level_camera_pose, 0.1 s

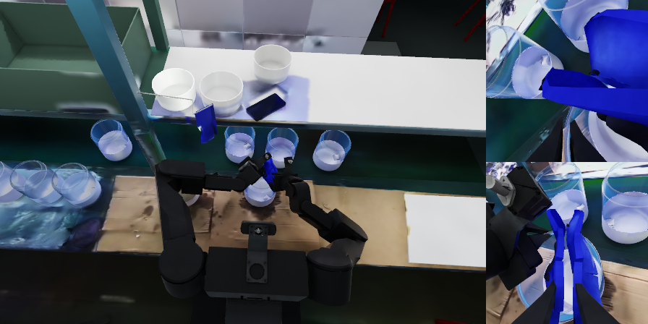R 147 1003 563, -41 58 70, 91 29 29, 15. L 58 1058 641, 12 72 68, 66 46 -60, 6. Camera 1254, 1 85 53, 100 -2 0
R537751391459558570591529529015 L514764410512572568566546440006

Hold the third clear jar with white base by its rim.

R545746393460554574591531527000 L514763411510573567566546440000
